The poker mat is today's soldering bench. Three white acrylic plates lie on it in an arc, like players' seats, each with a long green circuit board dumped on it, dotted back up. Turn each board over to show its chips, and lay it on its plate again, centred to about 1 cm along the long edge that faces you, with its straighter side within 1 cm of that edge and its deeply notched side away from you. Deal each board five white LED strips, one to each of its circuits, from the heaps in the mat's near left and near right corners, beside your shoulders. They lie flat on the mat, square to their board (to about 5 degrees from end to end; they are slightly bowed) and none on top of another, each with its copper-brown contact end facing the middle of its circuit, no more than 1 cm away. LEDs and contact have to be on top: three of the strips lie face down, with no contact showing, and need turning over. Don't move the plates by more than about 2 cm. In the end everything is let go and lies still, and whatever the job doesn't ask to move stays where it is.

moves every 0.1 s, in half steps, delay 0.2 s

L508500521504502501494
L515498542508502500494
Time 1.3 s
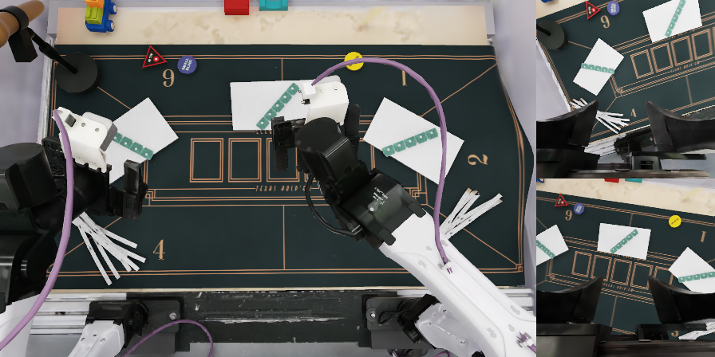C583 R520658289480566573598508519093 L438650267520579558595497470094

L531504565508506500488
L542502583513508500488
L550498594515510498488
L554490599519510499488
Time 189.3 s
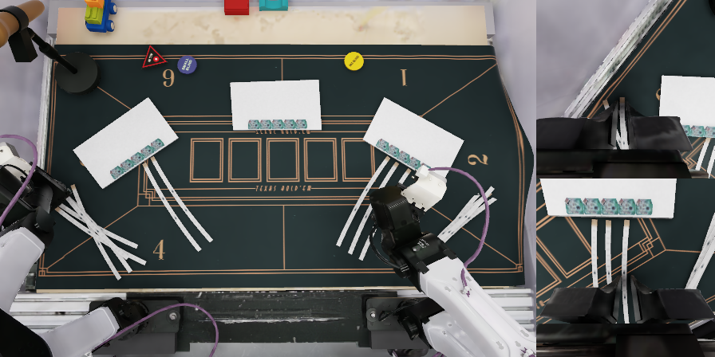C583 R576702258534577554585499447021 L378701268459577549577500564013

L500498500500500500495
L500498500500500500495
R497494503502500501500 L500498500500500500504
R496490507504500501500
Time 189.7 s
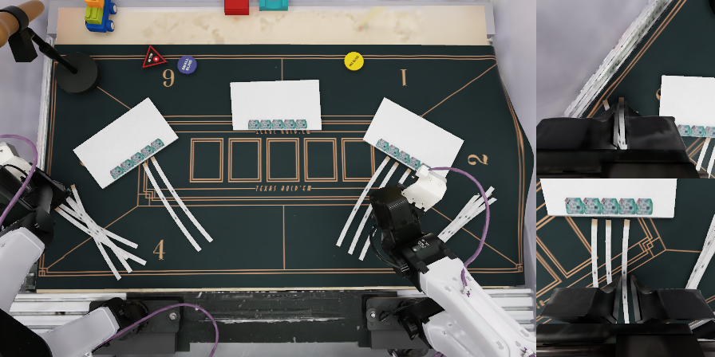C583 R576702258534577554585499447021 L378701268459577549577500564008

R491478516508498502500 L499494504
R486466525513498504500 L496490505502500501500
R494452534515498506500 L496480507503500503500
R503442540517498507500 L493470510505498504500
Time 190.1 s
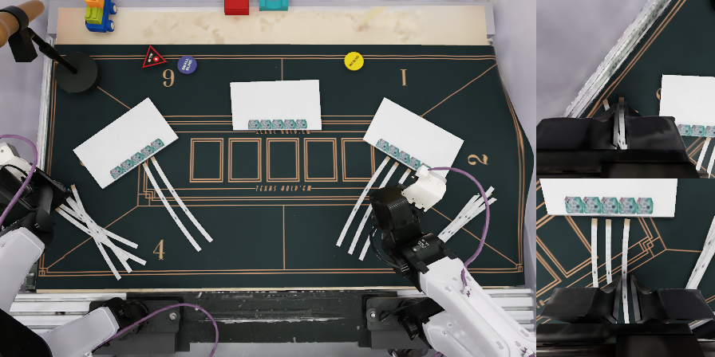C583 R576702258534577554585499447021 L378701268459577549577500564009

R534448533511502505500 L495458509
R563460520504506501500 L498446508503496503500
R568474510498504499500 L497440512505496504500
R568478501496504499540 L500440521505494504500
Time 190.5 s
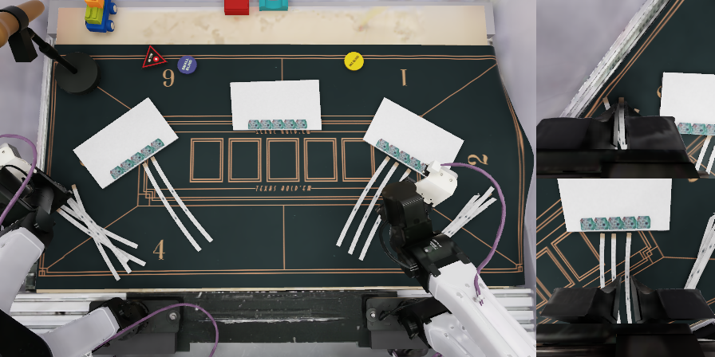C583 R579696262533575557583505445021 L379701267460578548577500564009

R568480497494502498540 L509446526505494504500
R577480493496506499533 L517450528504494501500
R555480497498502499506 L510456522506492502500
R554480495499502498500 L503456524509494505500
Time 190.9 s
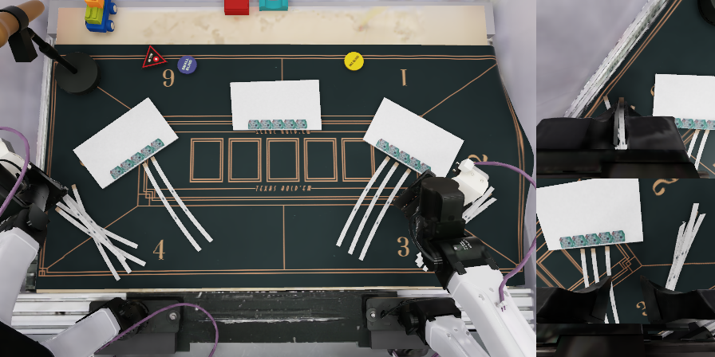C583 R592694261538577552578503438060 L380696269460578548577500564009

R557478492499502498500 L498458527511494505500
R573476486501506498500 L501456534513498506500
R561476491 L497456532513498506500
R550474492503502497500 L494460527510496507500
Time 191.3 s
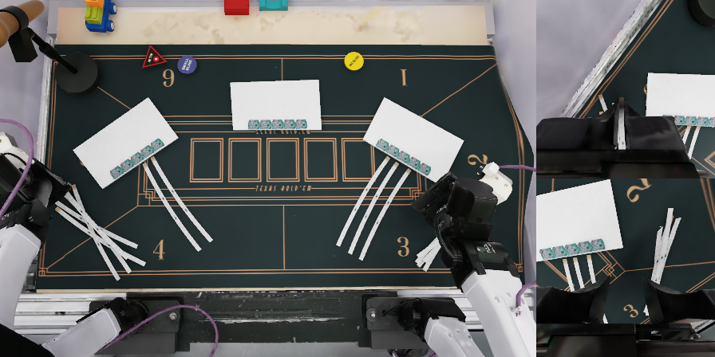C583 R602694258541579546574501433065 L383694271461579548578500563009

R544476492503500497500 L492466519511494505500
R545476490503502497500 L491468516509494505500
R546476491506504495500 L490470514509494505500
R534476497506502495500 L490470514509494505500
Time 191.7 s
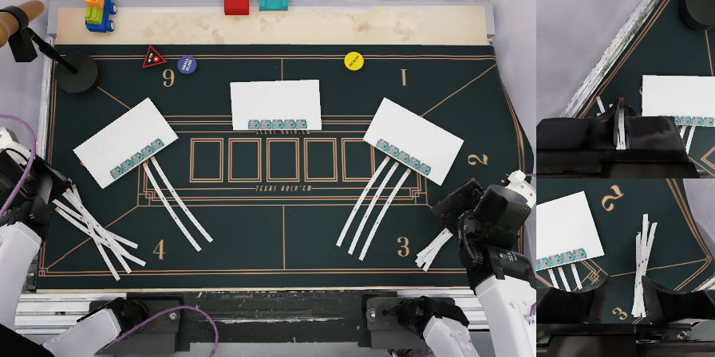C583 R611693254544579542569500428065 L383693272461578549578500562008

R524478505506498495500 L492472514509496505500
R519478506507500496500 L493478510507496504500
R519478508507500496500 L498488508
R521476506507504496500 L499496504
